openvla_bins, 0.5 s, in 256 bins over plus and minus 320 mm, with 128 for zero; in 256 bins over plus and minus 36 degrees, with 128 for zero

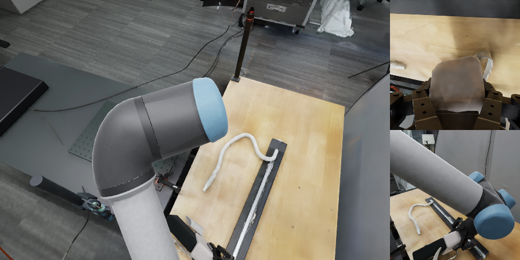R 34 402 671, -37 -16 92, -61 79 -11, 52. Camera 845, 0 -51 -86

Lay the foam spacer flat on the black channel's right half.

128 128 125 128 128 128 255
